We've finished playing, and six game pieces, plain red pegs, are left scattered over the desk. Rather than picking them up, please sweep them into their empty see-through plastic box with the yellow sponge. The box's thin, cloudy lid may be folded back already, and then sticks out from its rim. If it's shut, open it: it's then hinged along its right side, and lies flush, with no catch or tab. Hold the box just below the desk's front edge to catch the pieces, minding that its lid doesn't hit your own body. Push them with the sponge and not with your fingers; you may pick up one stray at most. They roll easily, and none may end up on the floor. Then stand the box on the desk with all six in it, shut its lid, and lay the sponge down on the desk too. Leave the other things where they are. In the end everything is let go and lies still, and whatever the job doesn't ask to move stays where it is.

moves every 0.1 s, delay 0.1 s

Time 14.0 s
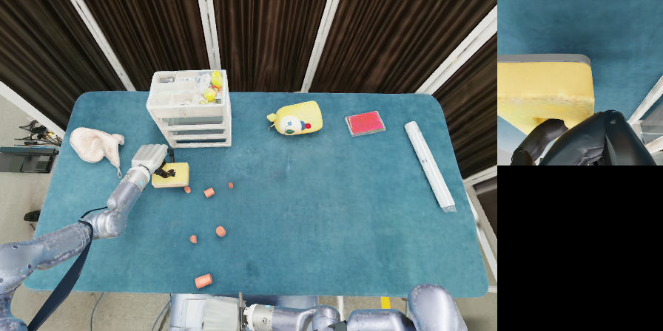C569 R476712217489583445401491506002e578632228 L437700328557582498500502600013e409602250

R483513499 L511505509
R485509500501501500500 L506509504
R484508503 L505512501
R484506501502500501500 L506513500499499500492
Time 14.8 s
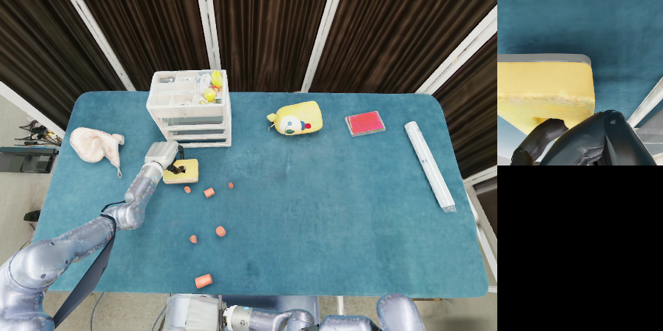C569 R465719218488586450401491507002e568641223 L442706332557582499498503600013e416608251

R491500501 L501507497
R492500501 L500506498
R493501502 L500506499
R494501502 L500505499
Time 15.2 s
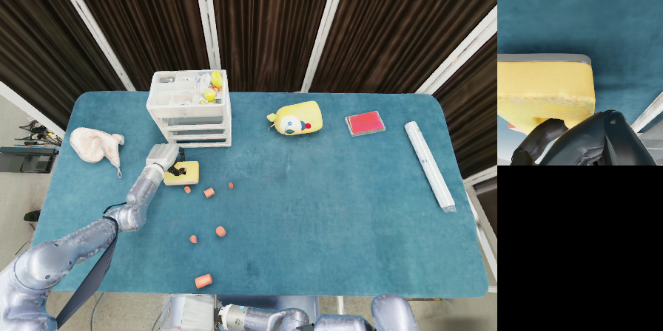C569 R462719218488586450401490507002e566642223 L443708331557582498499503600013e416610251

R496501501 L500503499
hold
hold
hold
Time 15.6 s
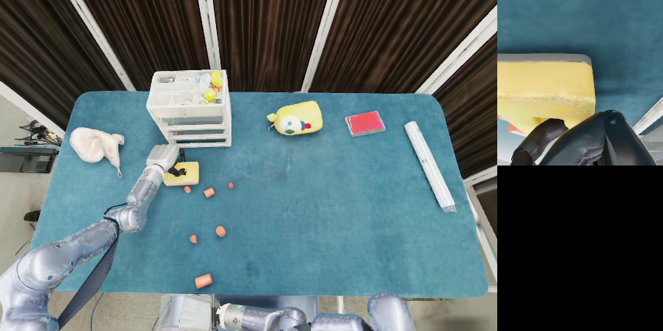C569 R460720219488586450401490507002e564643224 L443709331557582498499503600013e416611251

hold
L501500488500498500492
L502500476500496500492
L503501467
L502499466
L501499464
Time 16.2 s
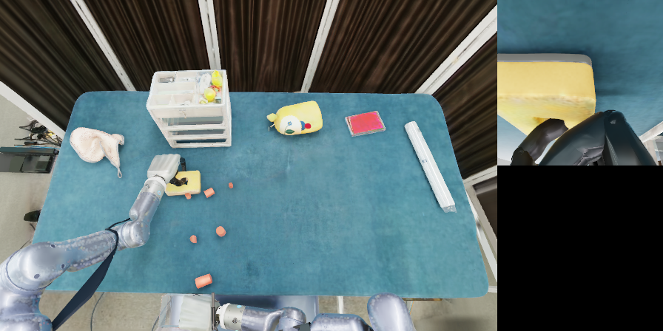C569 R460720219488586450401490507002e564643224 L444709321557582500496503600013e414608251

L500499465
L501500465
L501500465
L502499464
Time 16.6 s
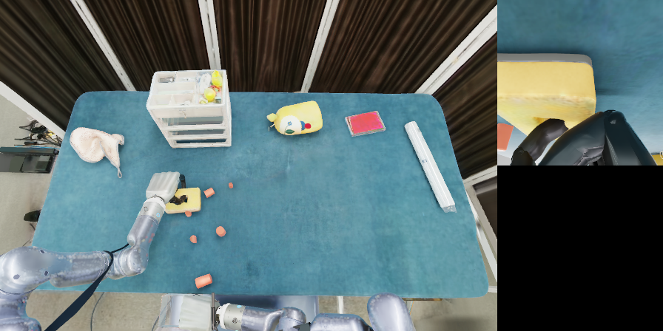C569 R460720219488586450401490507002e564643224 L445709306557582500495503600013e410607249

L501499465
L503500466501504500492
L505500467501508500492
L506501473500511500492
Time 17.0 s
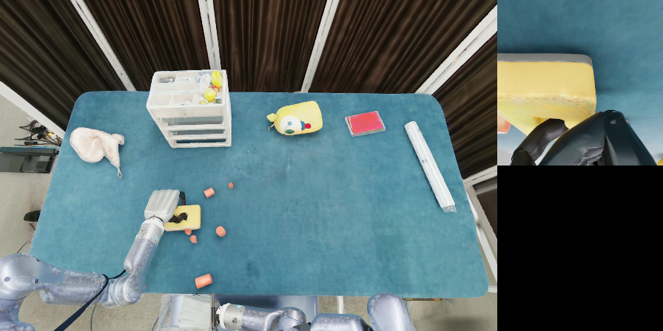C569 R460720219488586450401490507002e564643224 L447709292557582499499502600013e407609247

L506500480500512500492
L504499484500512501492
L504500483499512500492
L503500483500512500492
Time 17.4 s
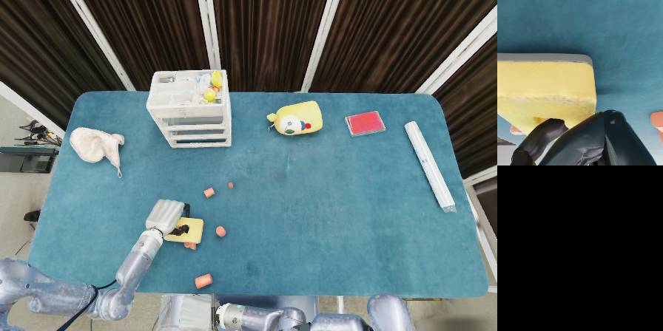C569 R460720219488586450401490507002e564643224 L449709284557582489515502599013e403609245

L501501482500512501492
L497501475500508501492
L492500469500504501492
L491500465
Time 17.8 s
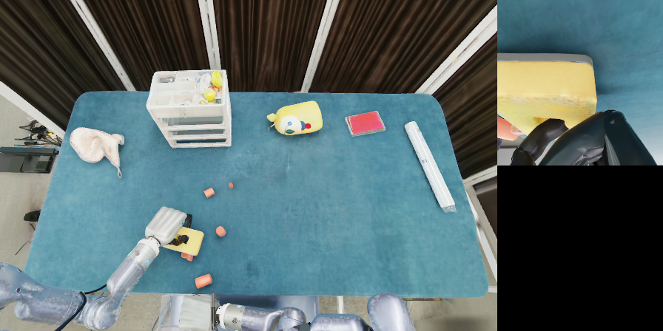C569 R460720219488586450401490507002e564643224 L449709275554582482528502596013e400608243

L491500466
L491500465
L491500464
L492500468
